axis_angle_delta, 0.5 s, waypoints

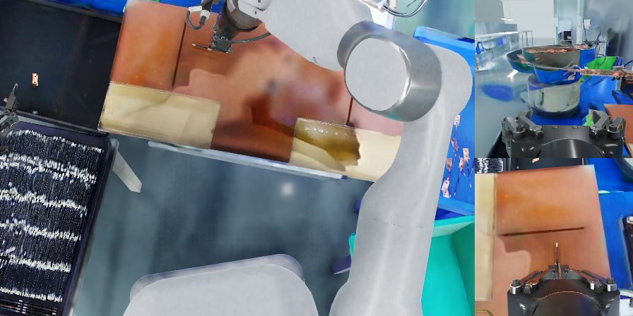R 616 -74 18, 13 31 -94, 92 -38 0, 4. L 541 326 154, 93 -25 -27, -26 -96 -1, 88. Camera 85 -47 1136, 25 -4 -97, -15 -99 0

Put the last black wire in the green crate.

right position: -1.9 -1.3 3.5; rotation: -0.01 -0.96 0.29 0.1; gripper: 0.0
